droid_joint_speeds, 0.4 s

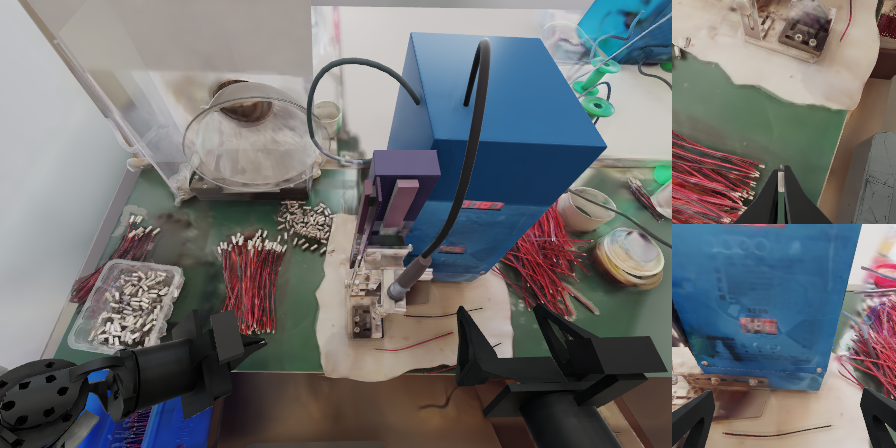R joints 31 -5 -2 125 -4 -27 0, 448 -244 152, 92 1 -38, 2 -100 1, 89. L joints -5 33 -26 -110 -4 33 44, 427 58 64, 27 -66 -70, -93 -37 -1, 4. Camera 394 -43 478, 47 -2 -88, -1 -100 2

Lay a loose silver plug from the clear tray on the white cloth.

[0.00, 0.00, 0.00, 0.00, 0.00, 0.00, 0.00, 0.01, -0.17, -0.35, -0.07, 0.00, -0.10, 0.01, -0.39, 1.00]
